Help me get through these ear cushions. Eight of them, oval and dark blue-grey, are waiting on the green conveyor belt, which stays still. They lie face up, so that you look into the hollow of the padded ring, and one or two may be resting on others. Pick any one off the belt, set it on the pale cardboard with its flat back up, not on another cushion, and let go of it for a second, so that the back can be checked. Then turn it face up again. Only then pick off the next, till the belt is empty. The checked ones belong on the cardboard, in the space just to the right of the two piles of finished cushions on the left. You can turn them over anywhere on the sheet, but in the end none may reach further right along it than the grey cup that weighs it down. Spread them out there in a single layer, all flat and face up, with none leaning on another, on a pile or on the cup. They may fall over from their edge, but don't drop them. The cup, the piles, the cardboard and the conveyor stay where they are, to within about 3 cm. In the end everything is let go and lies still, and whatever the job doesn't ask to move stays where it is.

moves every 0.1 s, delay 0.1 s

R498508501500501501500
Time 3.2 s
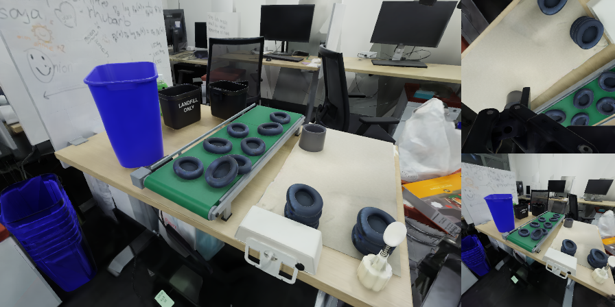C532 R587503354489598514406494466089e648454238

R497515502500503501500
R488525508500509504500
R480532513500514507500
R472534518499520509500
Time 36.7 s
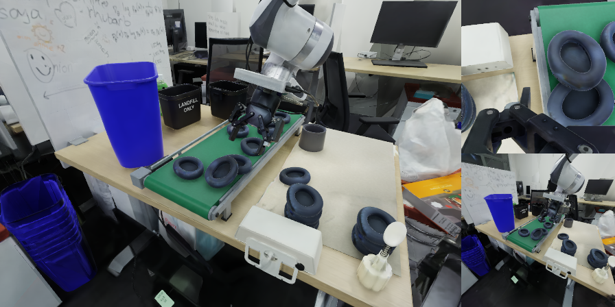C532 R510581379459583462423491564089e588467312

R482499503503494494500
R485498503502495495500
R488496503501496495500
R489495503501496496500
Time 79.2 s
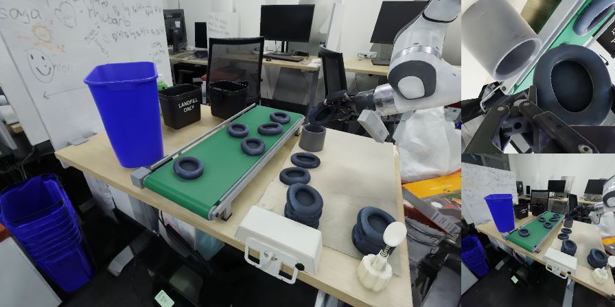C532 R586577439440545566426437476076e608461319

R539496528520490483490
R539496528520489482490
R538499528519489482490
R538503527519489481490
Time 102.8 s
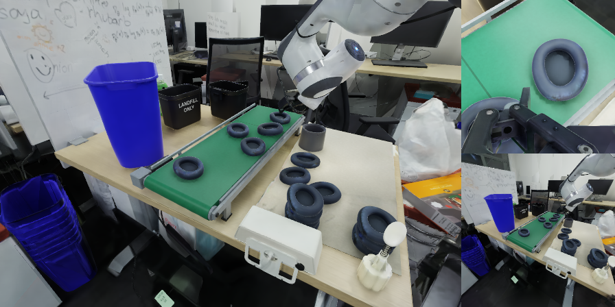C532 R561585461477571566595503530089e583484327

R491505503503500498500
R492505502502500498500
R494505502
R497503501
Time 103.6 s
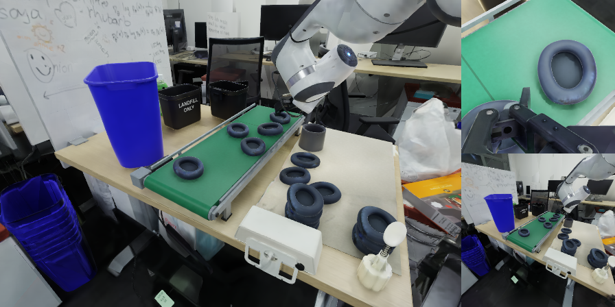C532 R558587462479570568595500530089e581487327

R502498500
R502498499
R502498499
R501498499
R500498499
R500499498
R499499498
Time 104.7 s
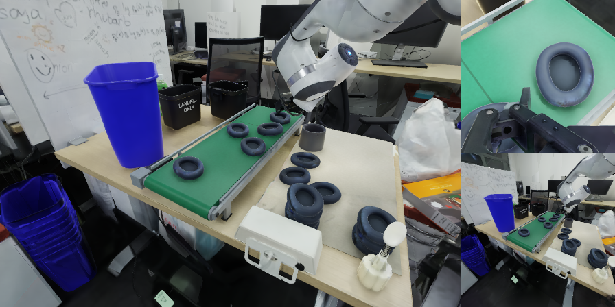C532 R558586462479570568596500530089e581487327

R500501498
R498510503500501500500
R496518509500503500500
R496518509500503500500
R495522516500505500500
R494522521501505499500
R494521523502506499500
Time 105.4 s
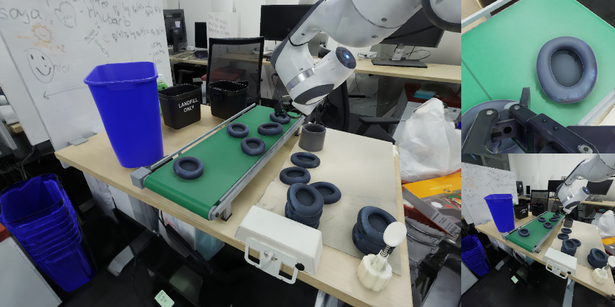C532 R558589462479571567596501529089e581489328

R495518521503505499500
R495515520503504499500
R496512520503504500500
R496511520503503500500
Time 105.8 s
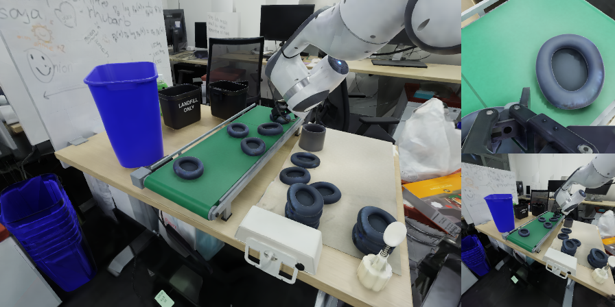C532 R557594465481571568596500527089e579494330

R497510519503503500500
R496510519503503499500
R495511518502503499500
R495510517502502499500
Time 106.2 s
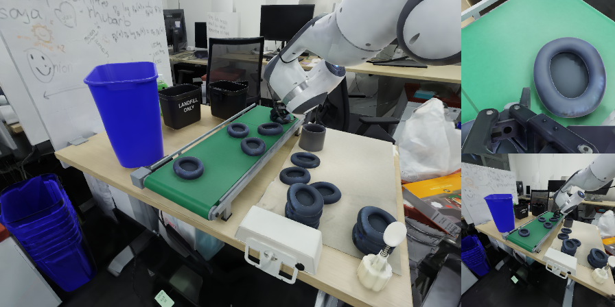C532 R557595468482571568597500526089e579497331

R496509514502502499500
R496507512503502500500
R496505511
R496504510
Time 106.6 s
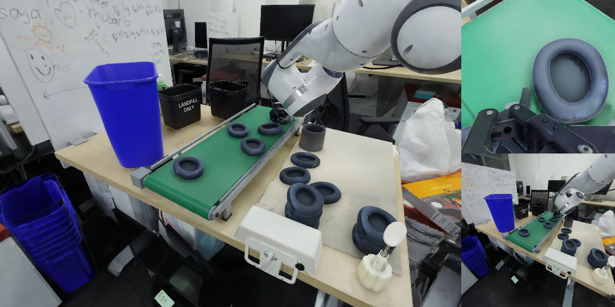C532 R557597469482571568597500525089e579500332

R496503509
R497503508
R498503506
R499502504
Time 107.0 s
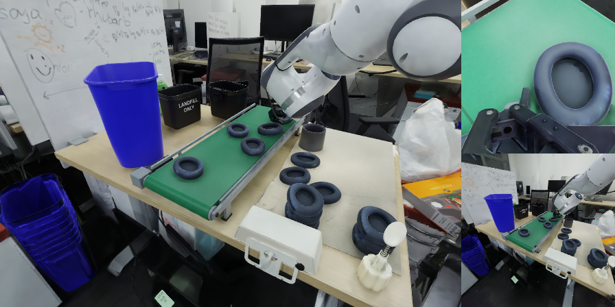C532 R556598471483570569597500524089e579502333

R500500502
R501498501
R501497500
R501497499
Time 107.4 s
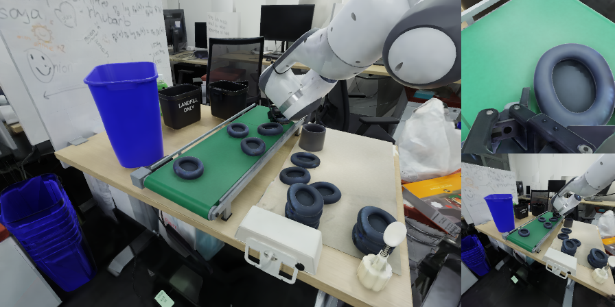C532 R555598472484569570597499523089e578504333

R501499498
R500499497
R500499497
R500499497
R500499497
R500499497
R500499497
R500499497
R500499497
R500500497
R500500497
R500501497
R499501498
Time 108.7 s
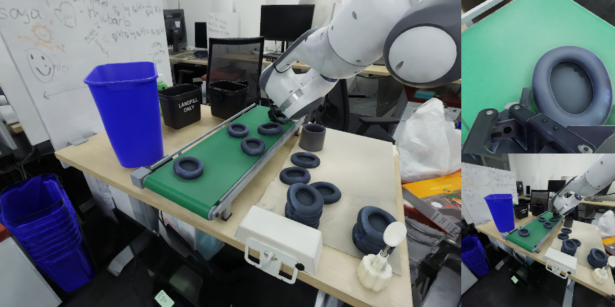C532 R556598472484569571597500523089e578504333

R499501498
R498501499
hold
hold
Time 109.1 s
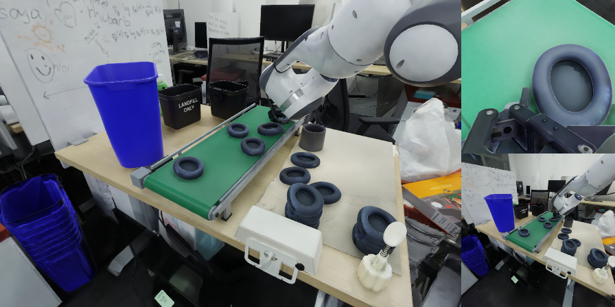C532 R556598471484569570597499523089e578503333

hold
hold
hold
R500500500499500500466
R500500500499500500466
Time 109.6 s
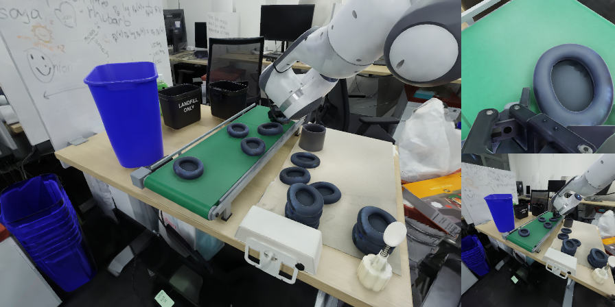C532 R556598471484569570597499523088e578503333

R500500500499500500470
R500500500499500500478
R501493501500500500480
R501485501500500500480
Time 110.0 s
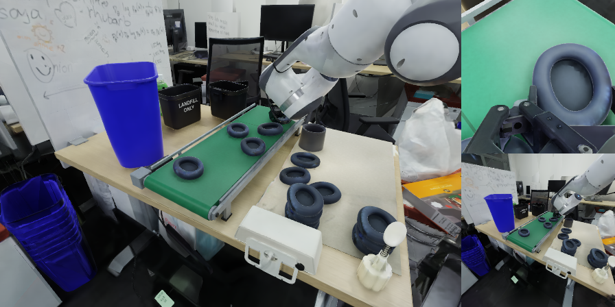C532 R555598471483570570597499524076e578503333

R504474500501496497480
R507466499501492494490
R511471496503487490490
R515480495504482486490
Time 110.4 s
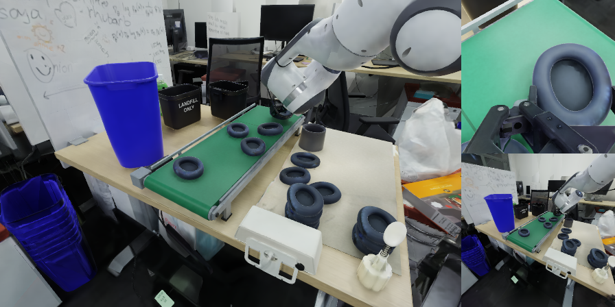C532 R556591472483569570596496528076e579499332

R518489494504479484490
R519494494505478484490
R519494495506478485490
R517493496506478485490
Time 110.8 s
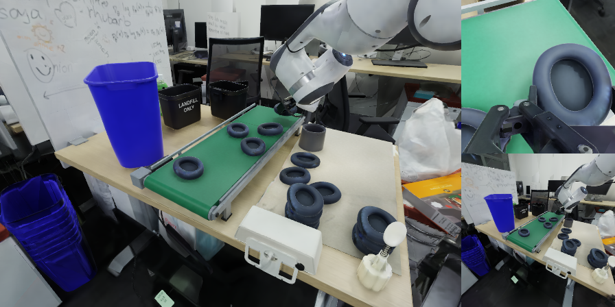C532 R561588471480569569587479545076e583493332

R516492497507478485490
R516492497507478484490
R516493496508478484490
R517493496508478484490
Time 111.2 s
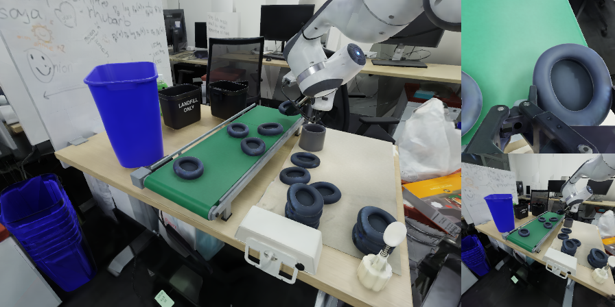C532 R566586470476569569570463561076e587489332

R518492497509478484490
R520492497510478484490
R520492498510478484490
R520492497511479484490
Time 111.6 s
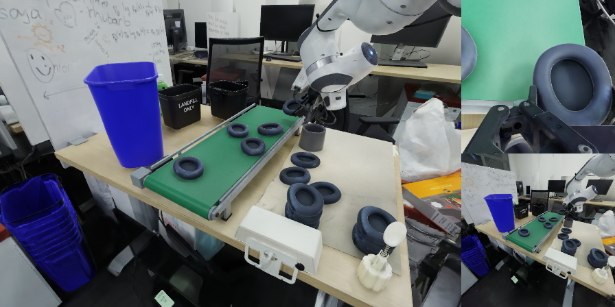C532 R571585469471567568547448571076e589485332

R520492497511479484490
R519493497511479483490
R519493497512480483490
R519492497512480483490
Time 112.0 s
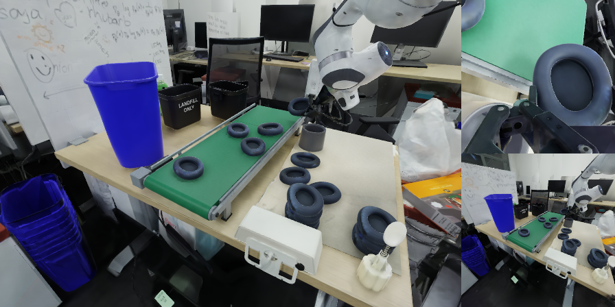C532 R576583468467566568522435573076e591482331

R518492497513480483490
R518492497513480483490
R518492497514480483490
R518492497514481483490
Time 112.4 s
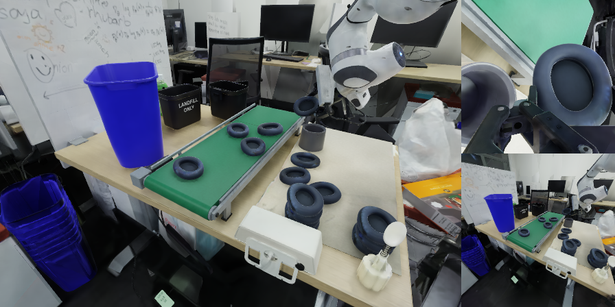C532 R582582467463564568496426567076e593480330

R518492497515481482490
R518492498515481482490
R518492498516481482490
R518492498516481482490
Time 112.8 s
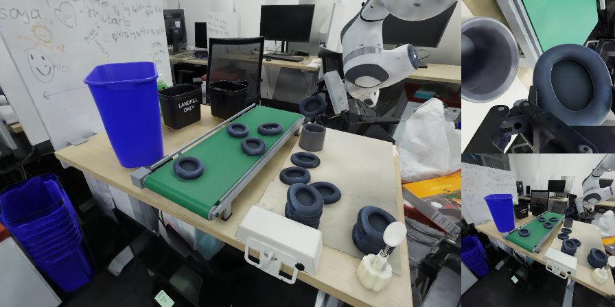C532 R587581465460561568471421554076e594478329

R518492499516482482490
R518492499517482482490
R518492500517483482490
R519492500518483482490
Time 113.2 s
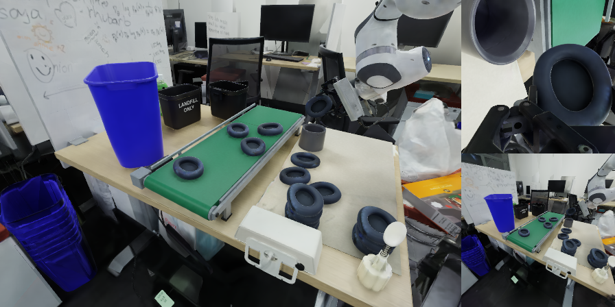C532 R592580464456559568450421536076e595477329

R519492500518483482490
R519492500518483482490
R519492500519483481490
R519492501519484481490
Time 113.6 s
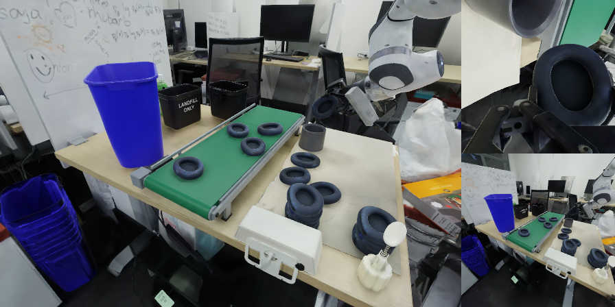C532 R597579463453556569433427513076e596476329

R519493501520484481490
R519494502520485481490
R519498502520485481490
R520502503520485481490
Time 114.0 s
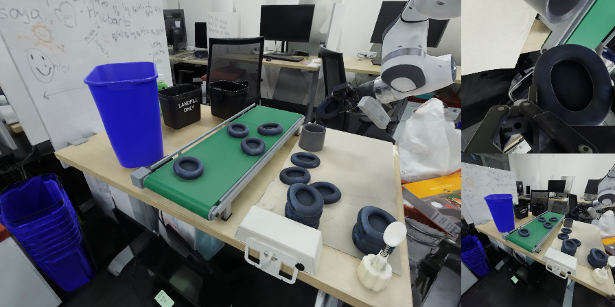C532 R602578461450552569422439490076e597475329

R521508504521485480490
R523514506521486480490
R524520507521486479490
R524524508521486479490
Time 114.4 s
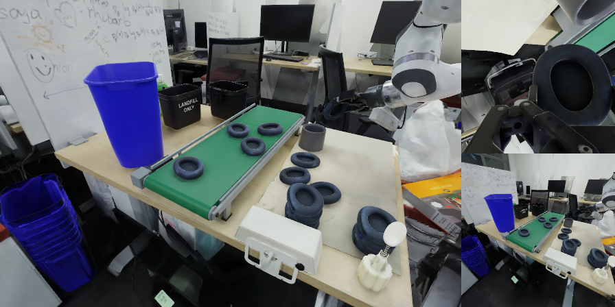C532 R606580459447548570417455468076e598476330

R524526509522487479490
R525526510522487479490
R524529510521488479490
R522530510520489481490
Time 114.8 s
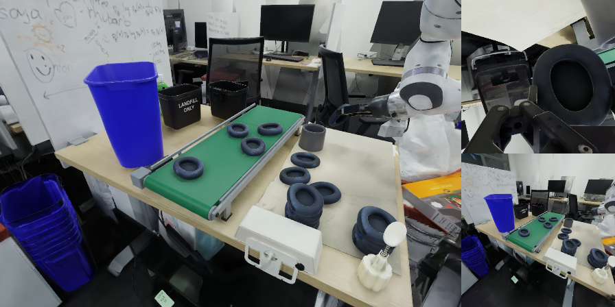C532 R611587457445544571417477450076e598481334

R518526511516492484490
R514525512512495488490
R510522514508497492490
R507519515507498494490
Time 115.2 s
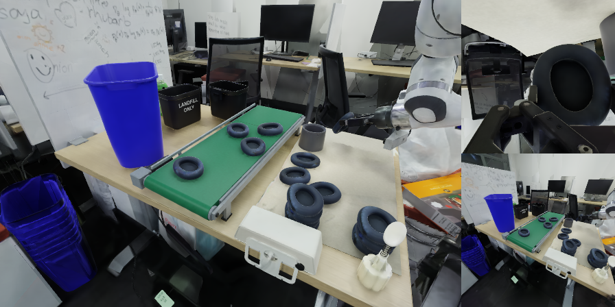C532 R615594456444542571419492441076e597487338

R506517516506499495490
R507516517506500495490
R507515517505500496490
R506515517505500496490
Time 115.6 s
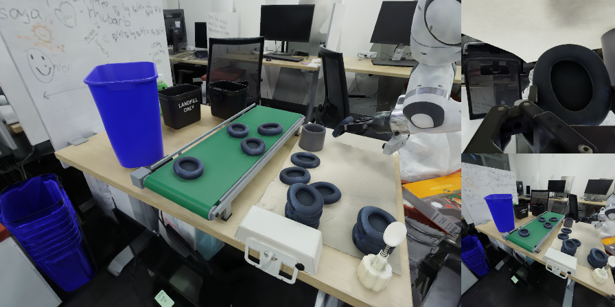C532 R615598456444542572420495441076e597490339

R506515517505500496490
R506513517505500496490
R506510516505500496490
R507507516505500496490
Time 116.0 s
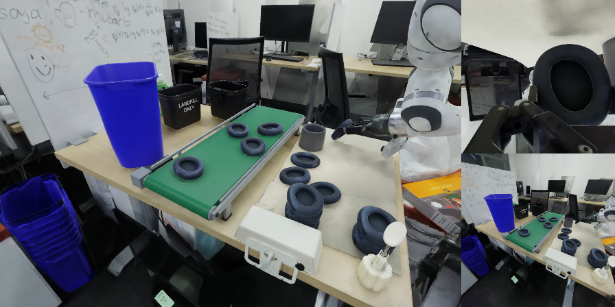C532 R615601456444542572420495441076e597492340

R507506516505500496490
R507505516505500497490
R506505516505500497490
R505505513503500497490
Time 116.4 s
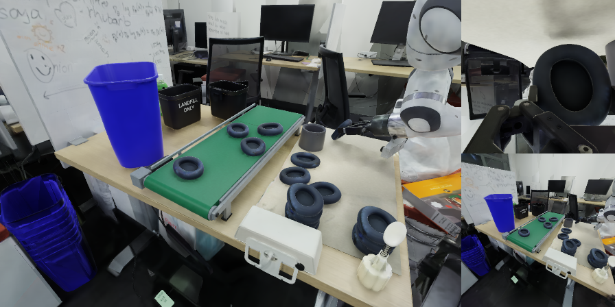C532 R615601457445541572420497441076e597493341

R503505509502499498490
R501503505
R500501503
hold
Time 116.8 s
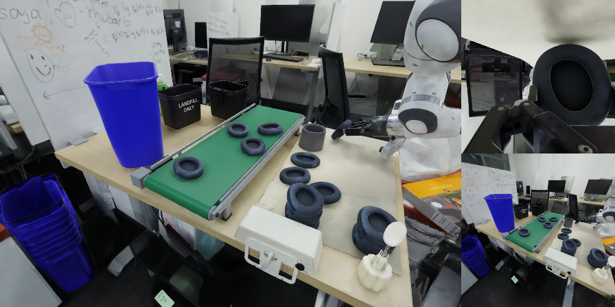C532 R616603460445541573420500440076e598496343

R499498499
R500498498
R500498498
R500498498
R500498498
R500498498
R500498498
R500498498
R500498498
R500498498
R500498498
R500498498
R500498498
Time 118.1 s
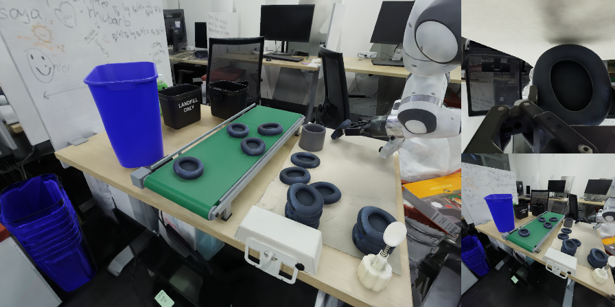C532 R616603460445540573420500440076e598496343

hold
hold
hold
hold
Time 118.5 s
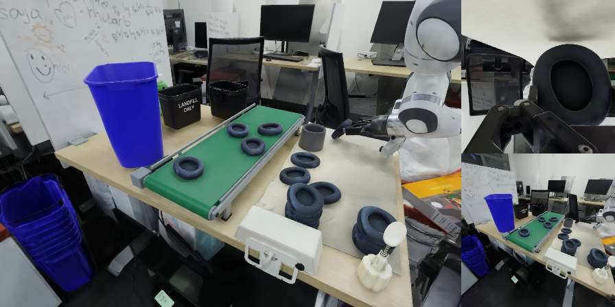C532 R617602460445540573420500440076e598495343

hold
R499501500
R499501500500500499514
R499501500500500499514
R499501500500500499514
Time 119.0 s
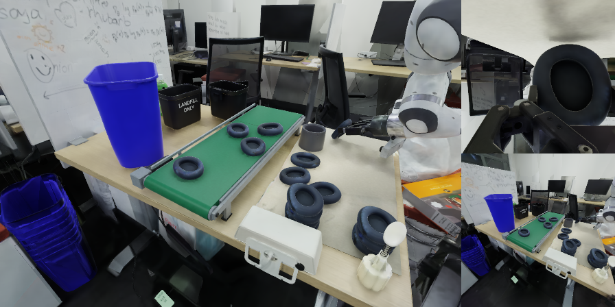C532 R616602460445540573420500440080e598495343

R500501500500500499506
R508497489496500497500
R517493478492500494500
R523490471490501492500
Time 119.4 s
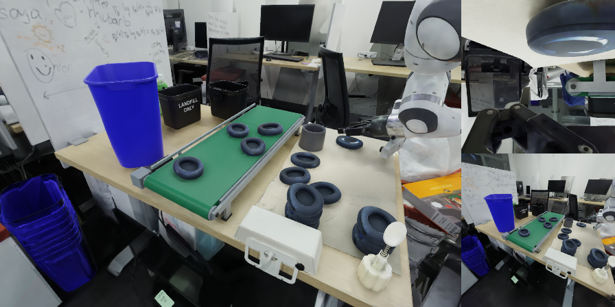C532 R617603459445542572420500439089e598494342

R523487471490502493500
R519488474491502494500
R512492481493502496500
R510496484494502497500
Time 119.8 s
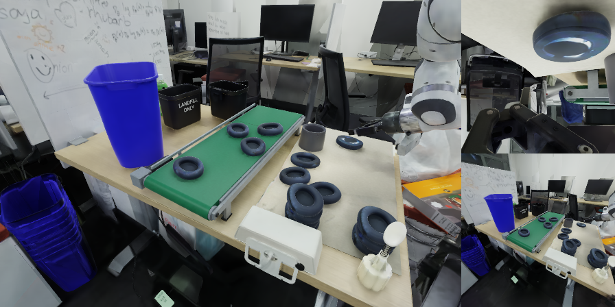C532 R623600451449552568421501439089e598488339

R510498487494501497500
R510499488494501497500
R510498490495502497500
R510497492496502498500
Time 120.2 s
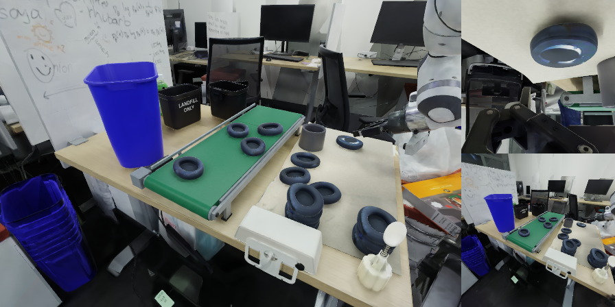C532 R625600447450557566421501439089e597485337

R509497492496502498500
R509497493496502498500
R508497494496502498500
R506497496497502498500
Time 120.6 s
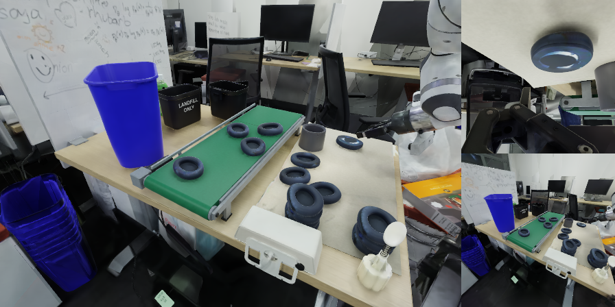C532 R627600444451559564421501439089e597484336

R504497499497502499500
R504497500
R504497501
R504497502
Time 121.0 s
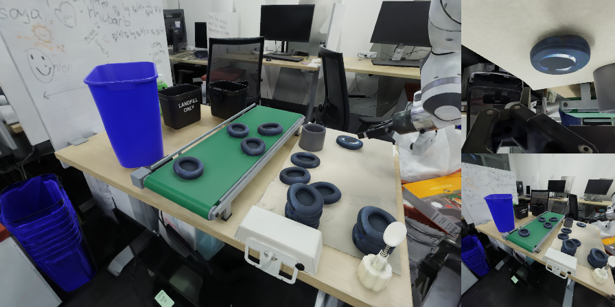C532 R628600443452561563421501439089e597483335

R504497502
R503497502
R501498502
hold
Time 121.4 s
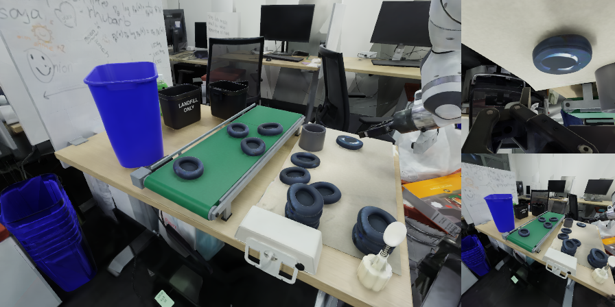C532 R629600443453561563420500440089e597483335

hold
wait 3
R500513503500499500500
R500526504
R500526505
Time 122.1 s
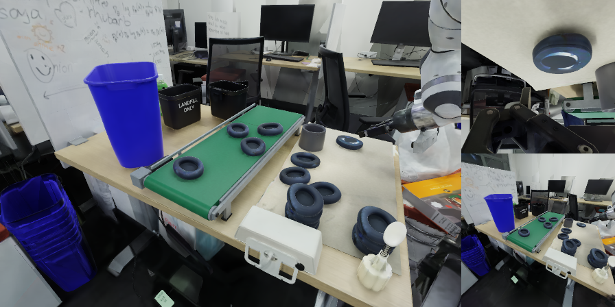C532 R628600443453562563420500441089e597483335

R500532509501498500500
R500532513502498500500
R499531515503498500500
R500526513503498500500
